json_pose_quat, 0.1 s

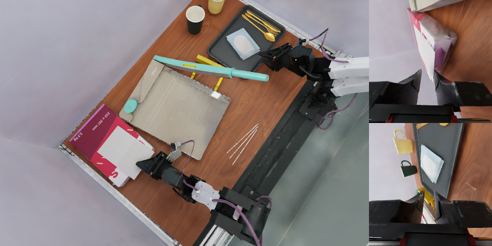R 308 -290 80, 82 -29 -50, -52 1 -85, 27. L 420 408 73, 92 6 -38, -38 -2 -92, 34. Camera 268 330 954, 14 -18 -97, -78 -62 0
{"right": {"position": [0.308, -0.290, 0.080], "rotation": [0.252, -0.556, 0.663, -0.433], "gripper": 0.027}, "left": {"position": [0.420, 0.408, 0.073], "rotation": [0.406, -0.605, 0.570, -0.380], "gripper": 0.034}}

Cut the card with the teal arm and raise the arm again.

{"right": {"rotation": [0.252, -0.555, 0.664, -0.432], "gripper": 0.028}, "left": {"gripper": 0.022}}
